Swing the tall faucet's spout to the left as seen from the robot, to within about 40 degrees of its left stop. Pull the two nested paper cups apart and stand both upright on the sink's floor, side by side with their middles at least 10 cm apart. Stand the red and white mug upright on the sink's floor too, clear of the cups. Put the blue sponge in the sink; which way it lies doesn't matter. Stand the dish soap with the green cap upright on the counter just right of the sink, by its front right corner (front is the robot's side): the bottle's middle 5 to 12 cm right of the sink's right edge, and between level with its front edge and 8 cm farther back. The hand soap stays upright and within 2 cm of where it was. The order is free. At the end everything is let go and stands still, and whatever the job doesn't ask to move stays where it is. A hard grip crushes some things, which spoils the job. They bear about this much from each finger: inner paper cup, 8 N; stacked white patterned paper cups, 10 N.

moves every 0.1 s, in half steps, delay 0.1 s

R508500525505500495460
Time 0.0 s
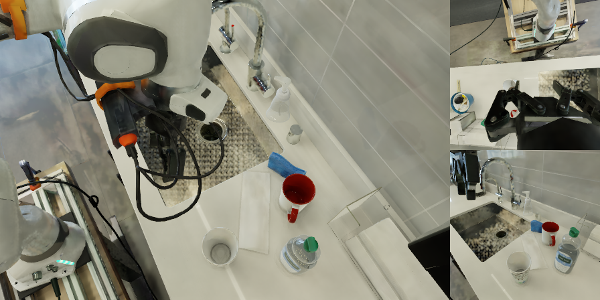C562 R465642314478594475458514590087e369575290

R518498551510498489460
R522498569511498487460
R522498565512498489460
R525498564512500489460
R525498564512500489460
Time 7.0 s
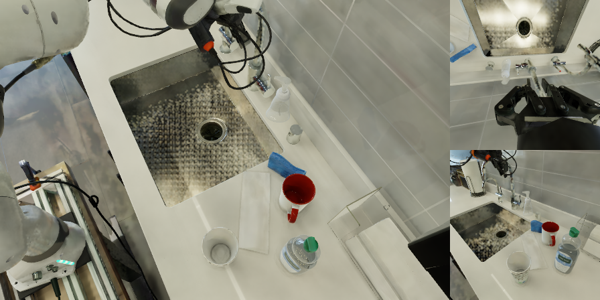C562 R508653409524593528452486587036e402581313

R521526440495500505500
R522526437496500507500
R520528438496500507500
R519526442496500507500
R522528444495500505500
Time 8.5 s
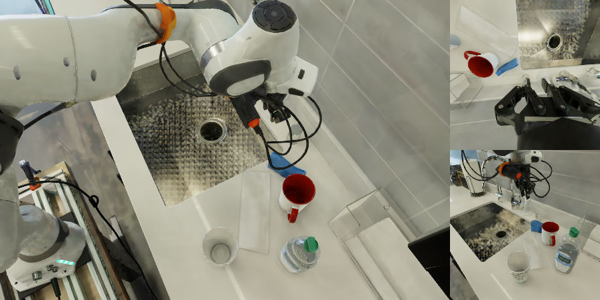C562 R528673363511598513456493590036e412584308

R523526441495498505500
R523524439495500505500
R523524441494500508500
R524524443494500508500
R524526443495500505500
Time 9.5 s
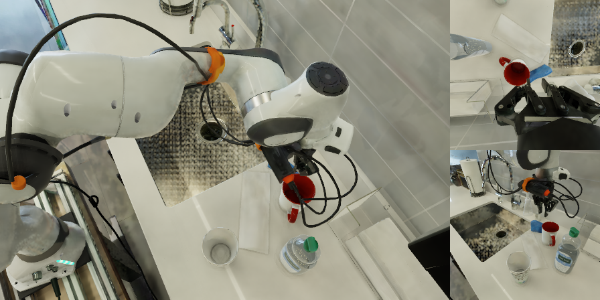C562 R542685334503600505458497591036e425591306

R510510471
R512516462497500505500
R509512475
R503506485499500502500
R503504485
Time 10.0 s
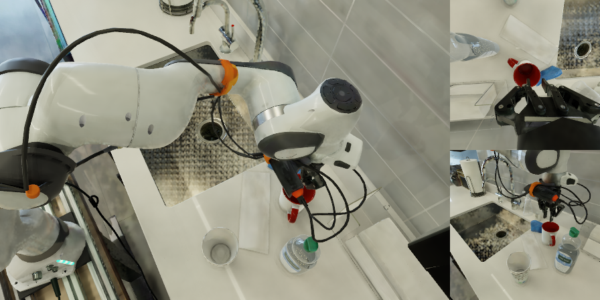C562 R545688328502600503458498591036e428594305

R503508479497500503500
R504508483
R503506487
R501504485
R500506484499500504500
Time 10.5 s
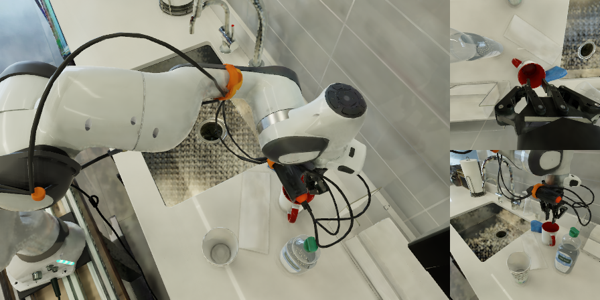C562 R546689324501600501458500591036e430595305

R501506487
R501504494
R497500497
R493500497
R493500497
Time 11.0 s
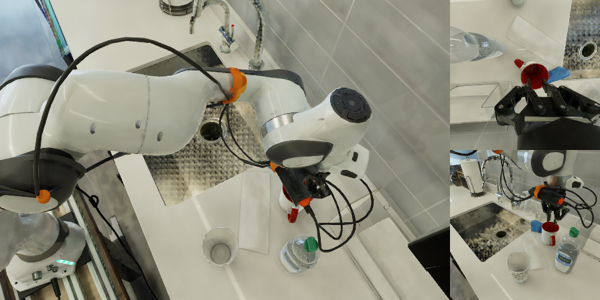C562 R547690323500600501458499591036e431596305

R495500497
hold
hold
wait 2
R501518504
R501536504
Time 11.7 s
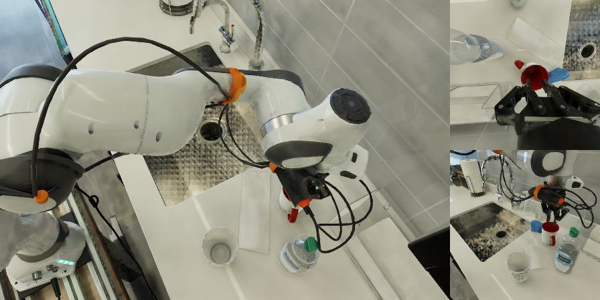C562 R546690323499600501458499591036e431596305

R505550505
R505548503
R503542503
R502542501
R502526501500500498534
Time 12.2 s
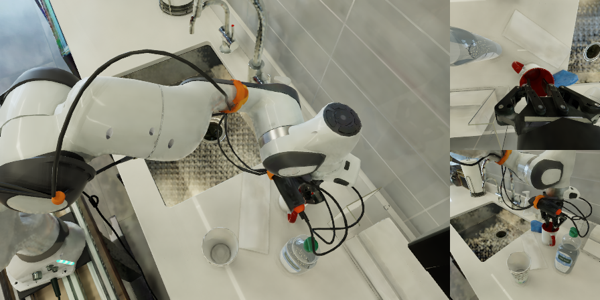C562 R546702323499600500458499591036e433598305

R504508501500500498534
R502494501500500498531
R500498500500500500522
R500500500498500500519
R502500500498500500519
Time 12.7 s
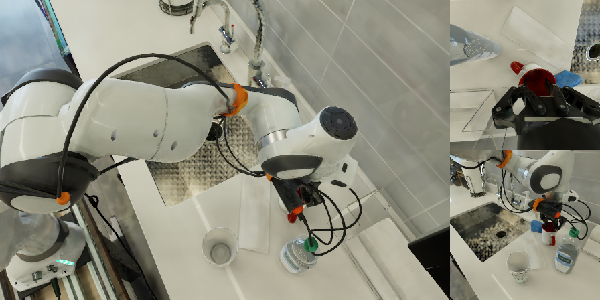C562 R546703323500600501458499591051e434599305

R502500500500500500519
R502500500500502500519
R502500500500500500519
R502500500500500500519
R500500500500500500519
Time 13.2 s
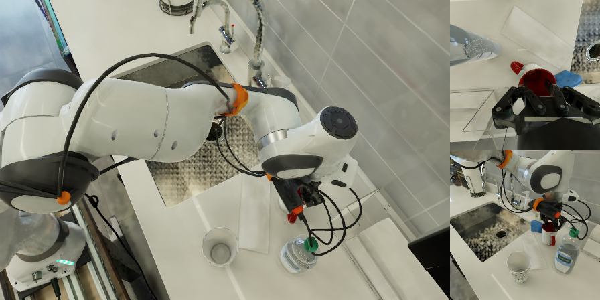C562 R546703323500600500458500591051e433598305

R500488500500500500519
R500476500500500500519
R500452500500500500519
R498436500500500500519
R498456499500500500519
R498486499500500500519
R500506500500500500519
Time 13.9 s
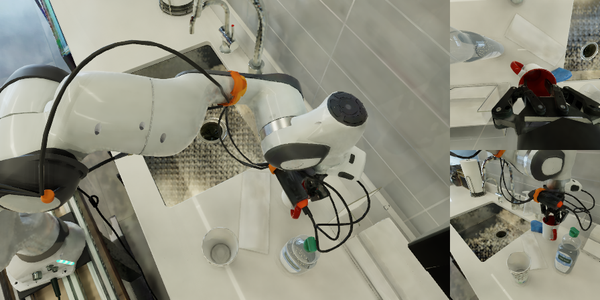C562 R546694323499600500458499591051e432596305

R502502500500500500519
R500494500500500500519
R500494500500500500519
R500498500500500500519
R500498500500500500519
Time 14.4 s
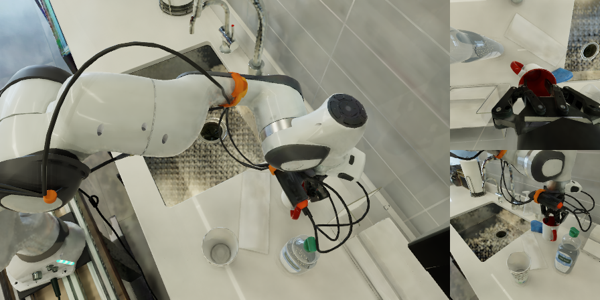C562 R546694323500600500458499591051e430596305

R498500500500500500519
R498500500500500500519
R471500501500500500519
R447498500500502500519
R426498501500502498519
R426498501500502498519
R429502503500502498519
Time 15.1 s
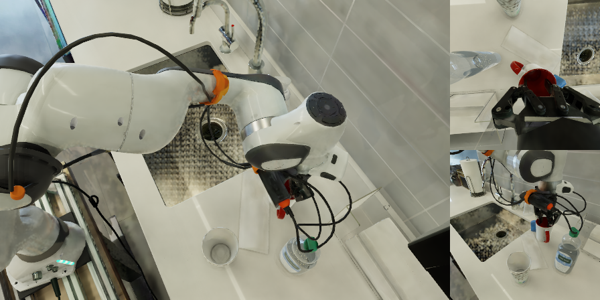C562 R533693324499600500459499591051e422589304

R431502504500502498519
R433500514500502498519
R433500522500502500519
R440500535500502500519
R446500540500504498519
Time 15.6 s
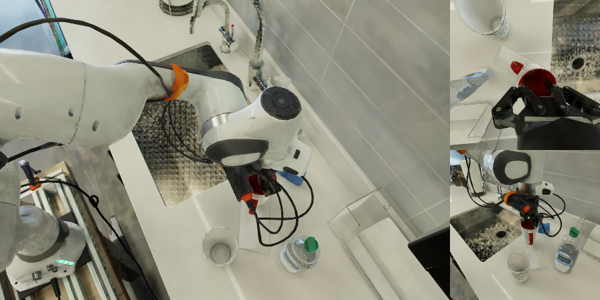C562 R516693328499600500461499592051e410582303

R457498551500504498519
R464498558500502498519
R480498564500502500519
R489500566500502500519
R497500566500502500519
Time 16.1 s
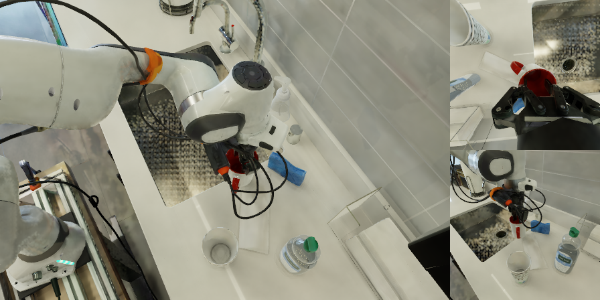C562 R508693344500600500463500593051e405580305

R502500569500504500519
R504504569500504500519
R506508568498502500519
R507518566498502500519
R507522564500502500519
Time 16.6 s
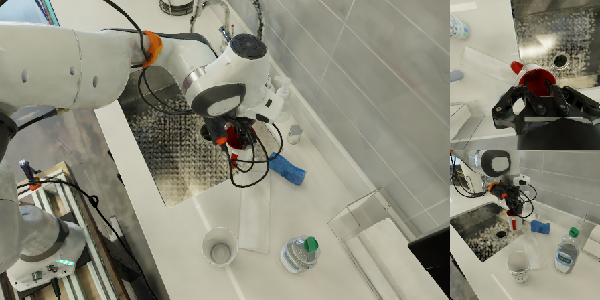C562 R508694362500600500465500594051e410583310

R506534558500502500519
R507542554500502500519
R506556544500502500519
R506562535500500498519
R505566521500500498519
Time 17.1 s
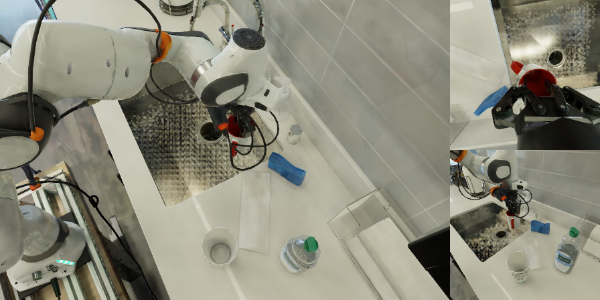C562 R508707374499600500466500594051e417589316

R502566518500500500519
R504568509500500500519
R505570505500500498519
R505570503500500498519
R500570502500502500519
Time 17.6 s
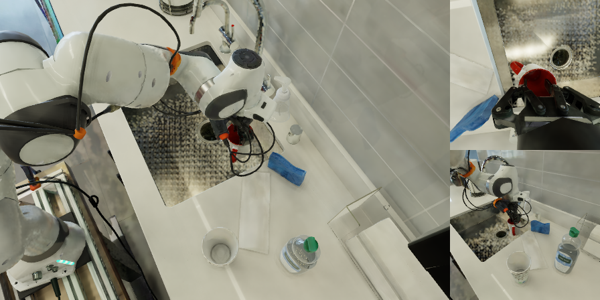C562 R508725376500600499465500594051e424595321

R502540500502502500519
R504534501501500498519
R502532501500500498519
R500544500500500500519
R502532500500500500519
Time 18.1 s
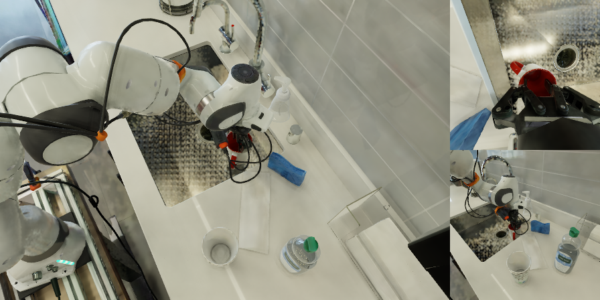C562 R508736376500600500466500594051e428600323

R504518501500500500519
R502514500500500500519
R500522500500500500519
R502522501500500500519
R504516501500500498519
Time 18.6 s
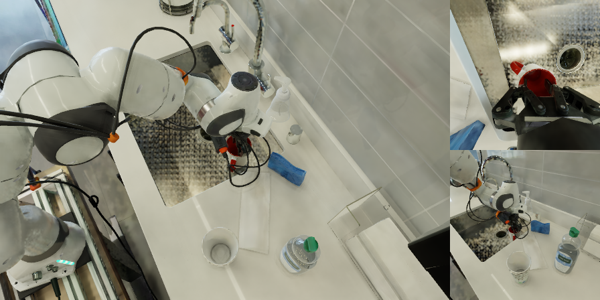C562 R508741376499600500466500594051e431603324

R504514501500500498519
R502516500500500500519
R500514500500500500519
R502508501500500500519
R502502501500500500519
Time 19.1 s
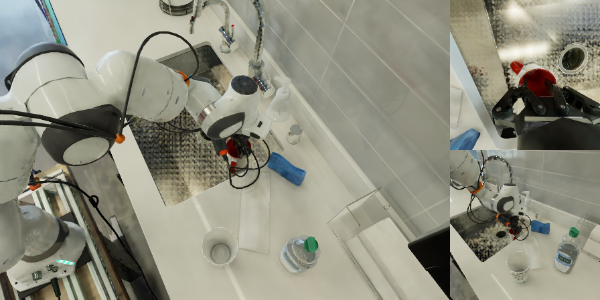C562 R509744376500600500466500594051e432604325

R502502500500500500519
R502502500500500500519
R502508500500500500519
R502514500500500500519
R502512500500500500519
R502510501500500498519
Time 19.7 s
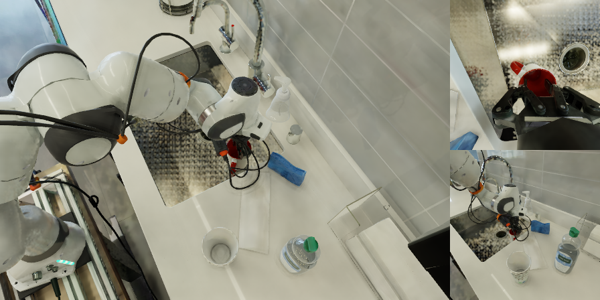C562 R509745376499600500466500594051e433605325

R502510500500500500519
R500512500500500500519
R502516500500500500519
R500500500500500500519
R500500500500500500519
R500500500500500500519
R500500500500500500519
R500500500500500500487
R500500500500500500487
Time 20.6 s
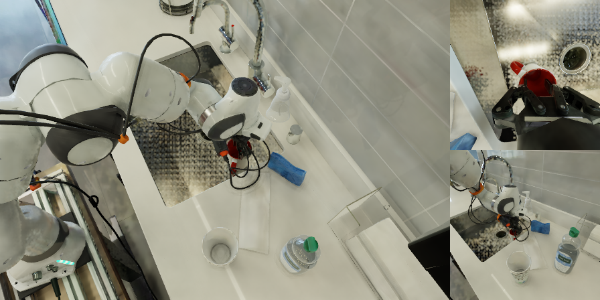C562 R509745377500600500466500594051e433606326

R500500500500500500487
hold
R500500498500500500489
R497504497
R498504499
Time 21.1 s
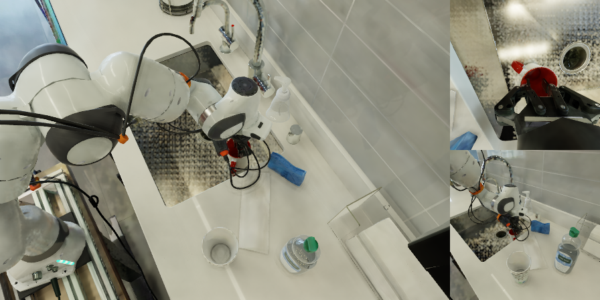C562 R509745376500600499466500594038e432605326

R500500500
R500500500
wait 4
R500468500
R500434500
R496398491
R492388485
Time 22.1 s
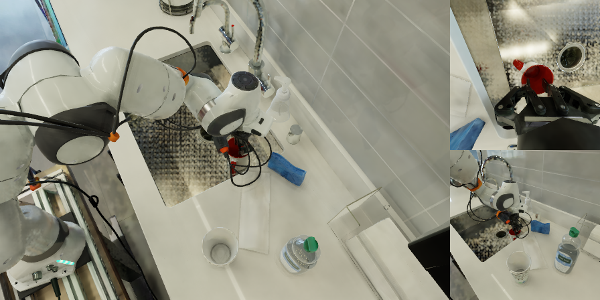C562 R509733376500600500466500594038e428600323

R490396465
R489404453
R485422438500504502519
R486436433500508502519
R486458433498508500517
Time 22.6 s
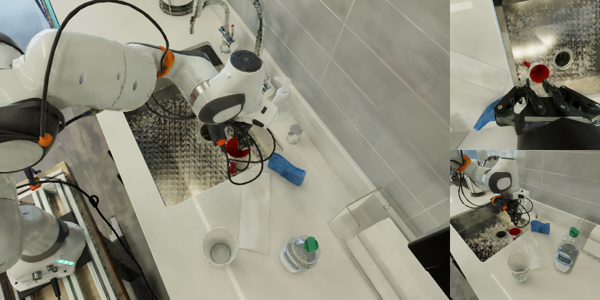C562 R507710363500600500469500595049e416587314

R488468439498506500508
R486478442
R487478437500504500500
R486478433500506500500
R487478435
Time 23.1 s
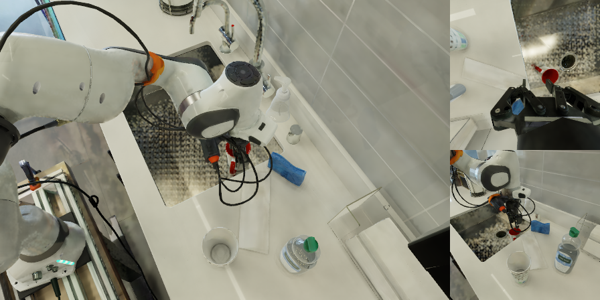C562 R504703347500600499474501597057e407581307

R488480439500504500500
R487480437500506500500
R487480437
R487478437500504502500
R487480437500506502500
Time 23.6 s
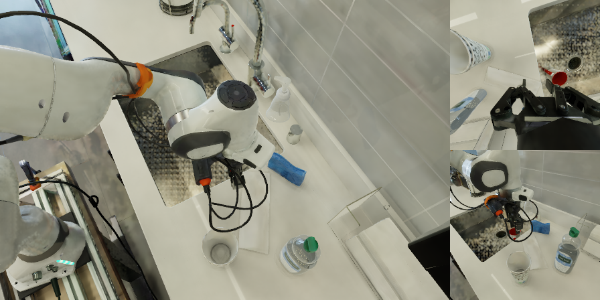C562 R502698330500600500478500597057e399578301

R487480437
R487478437500504500500
R487478437500506500500
R487478435
R487480435498504500500
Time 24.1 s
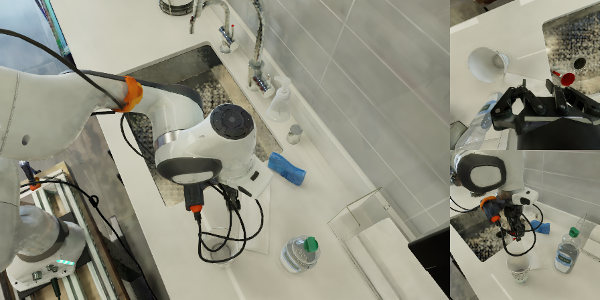C562 R499692314500600501482499598057e392576296

R489480435498504500500
R489478435498504500500
R487480435500504500500
R487480437500504500500
R491488461
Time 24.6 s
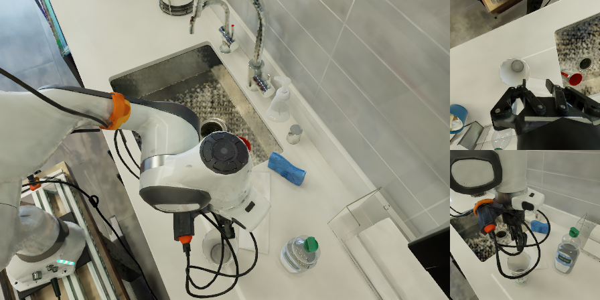C562 R496687297500600501486499599057e386575293

R495490468498502500500
R495492468
R492488459498504500500
R493490471
R494504485
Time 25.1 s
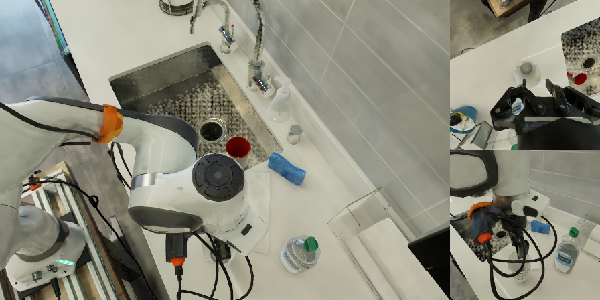C562 R495684289500600501489499599057e383575291

R498514490
R499518488
R502514489
R500512490498502500500
R500512490
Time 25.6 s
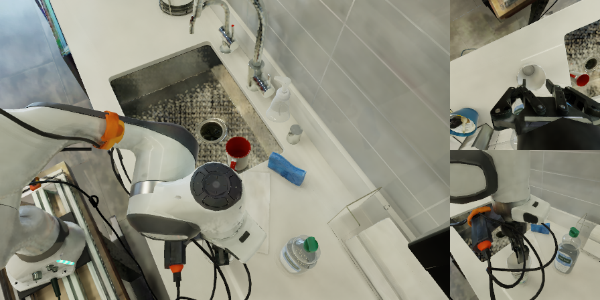C562 R494688287500600501489499599057e384575291

R500514490
R501508494
R501502496
R501498496
R501500496
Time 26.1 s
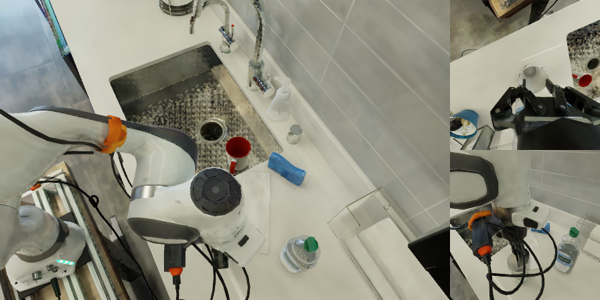C562 R494690286500600500489500599057e385575291

hold
hold
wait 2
R501506498
R503510497
R503512497
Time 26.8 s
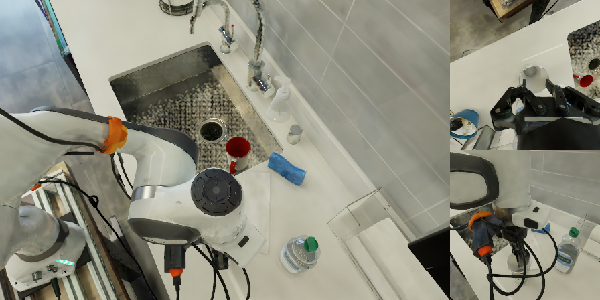C562 R494690286500600500489500599057e385575291

R503512497
R501514498
R501512498
R502514500
R500512502
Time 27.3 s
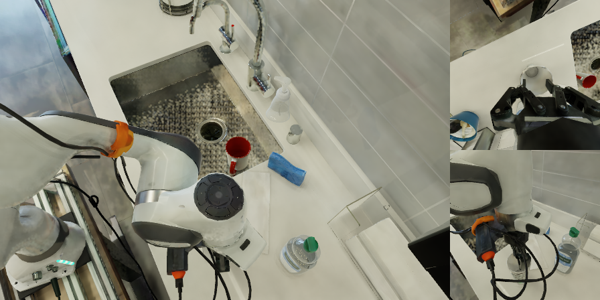C562 R495693285500600499489501599057e388575291

R500512502
R500514502
R500514502
R499512502
R500508502
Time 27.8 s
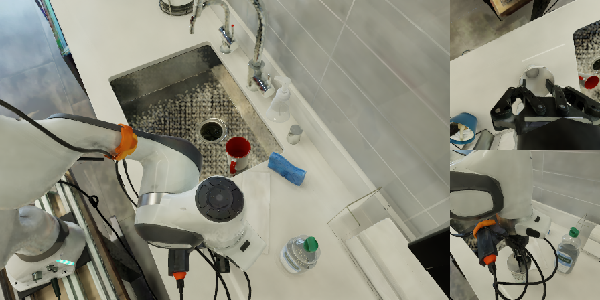C562 R495697285499600499489501599057e389575292

R500506502
R500508502
R500510502
R500508502
R499510502
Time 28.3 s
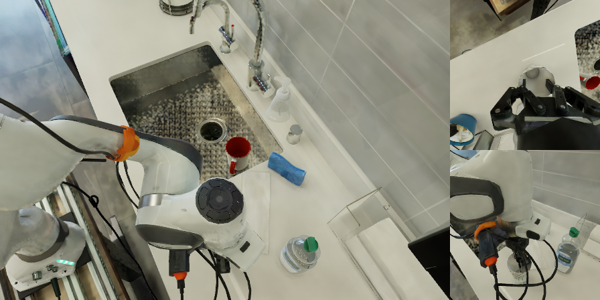C562 R495698285500600499489501599057e390575292

R499512502
R500500500
hold
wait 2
R499490502
R500480502
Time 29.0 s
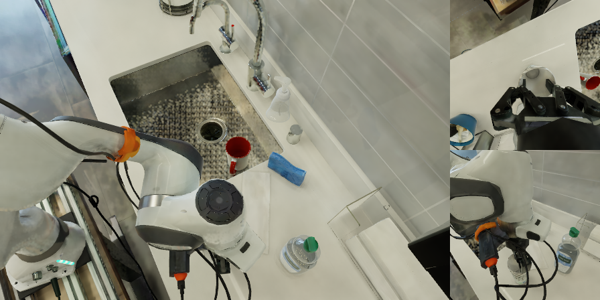C562 R495698285500600499489501599057e389575291

R500448502
R498426500
R496408501
R496410499
R498404500
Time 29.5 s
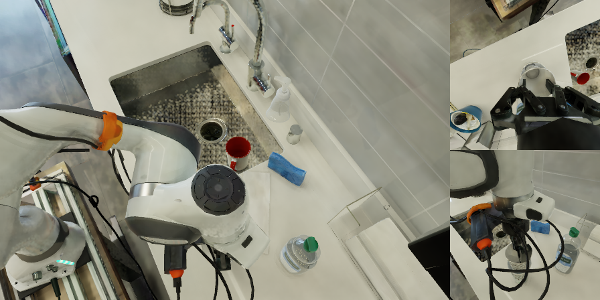C562 R495679285500600500489500599057e382575291

R498396500
R498434500
R498482500
R500516500
R502506500
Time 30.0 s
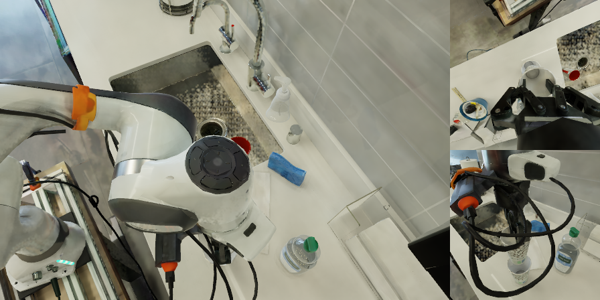C562 R495667285499600500489500599057e377574290

R500496500
hold
hold
hold
hold
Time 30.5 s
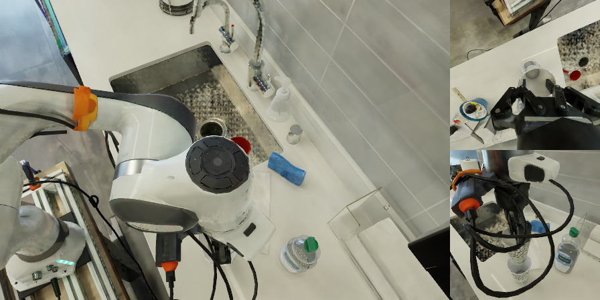C562 R495666285500600500489500599057e377574290

hold
R499470504
R496440511
R484450537498498500500
R474488555498496500500
R475532561500496500500
R479538552502496500500
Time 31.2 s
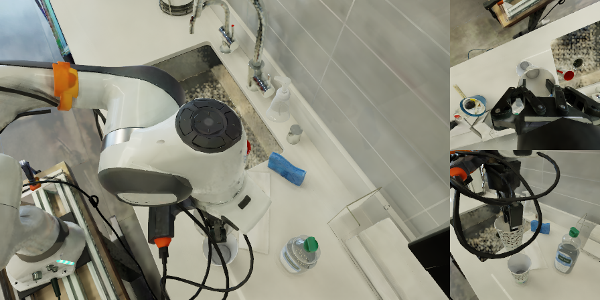C562 R492661295500600499487501599057e373574290

R479538550
R479538558500496500500
R479538558
R478538555502496500500
R478538555
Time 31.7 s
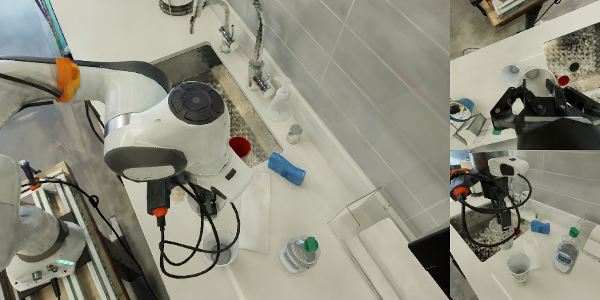C562 R486671309499600499483501599057e372574291

R478538556502496500500
R478536556
R480538554500496500500
R480540554
R481540558502496500500
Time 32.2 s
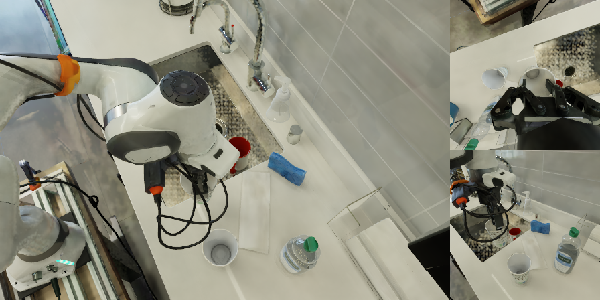C562 R481681323499600498480501598057e372574293

R480538556
R480538554502496500500
R480540556
R481540558500498500500
R482538556500496500500
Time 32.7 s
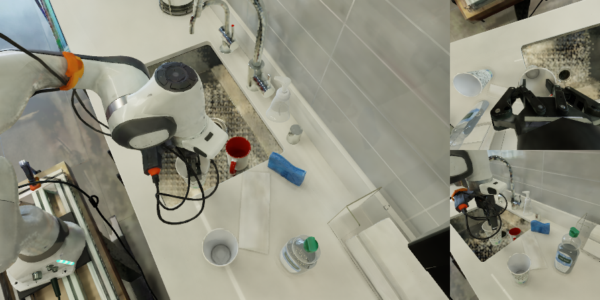C562 R476691338500600499476501597057e376574295

R482538556
R480540556502496500500
R480540554
R480538554502498500500
R480538556500496500500
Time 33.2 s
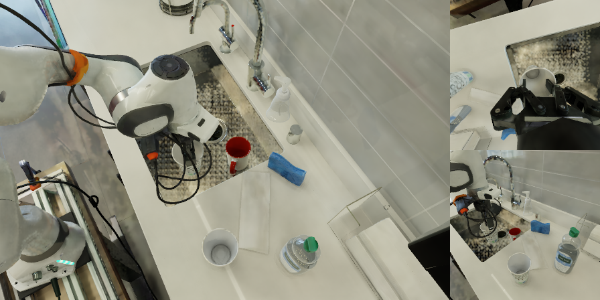C562 R470701352500600499472501596057e383575300

R480540556
R482540556500496500500
R484538553
R482536556500496500500
R482538556
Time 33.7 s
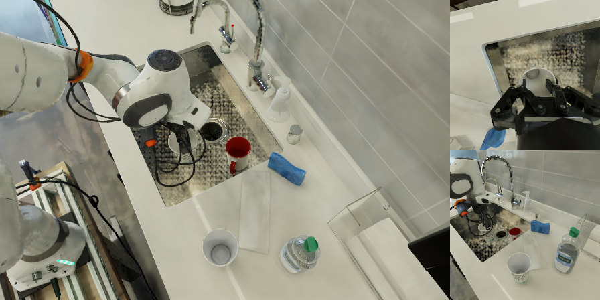C562 R465712367500600499468501595057e391577306

R484538555500498500500
R485544551500496500500
R487548548
R490556537500498500500
R492560529
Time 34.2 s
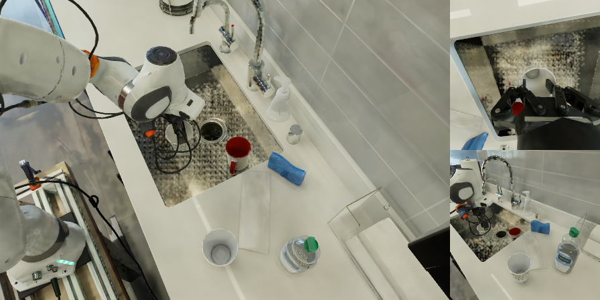C562 R460724379500600499466501594057e400580314

R497536515
R502532508
R505532503
R501544504
R503530503
